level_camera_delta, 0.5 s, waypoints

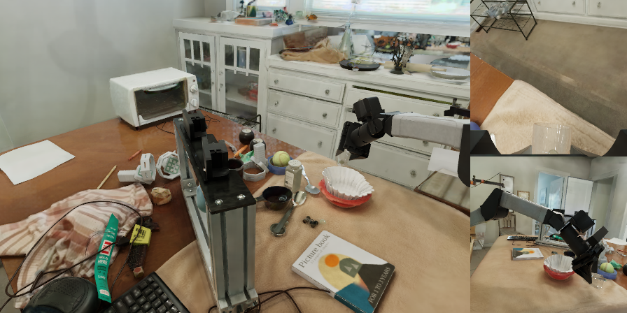R 376 506 858, -5 66 75, 95 27 -17, 44. Camera 576, 0 51 86, 100 1 0

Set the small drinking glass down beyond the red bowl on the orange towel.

R494542503500497499490
